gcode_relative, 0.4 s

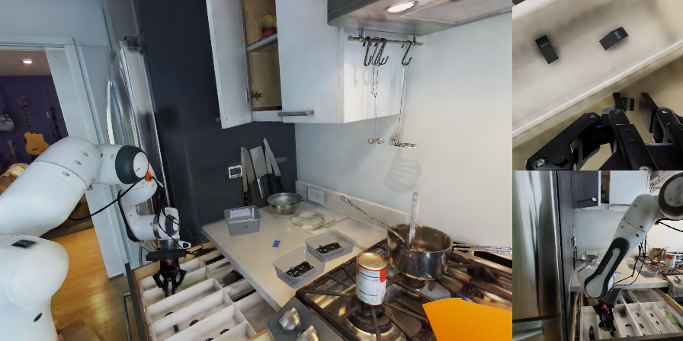R 422 271 -124, -36 -32 -88, -66 75 0, 22. Camera 6 -579 580, 75 62 -25, 62 -78 -9

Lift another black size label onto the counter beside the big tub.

G91 G1 X0.1 Y-0.1 Z-0.9 A0.0 B0.0 C0.0 S21.8
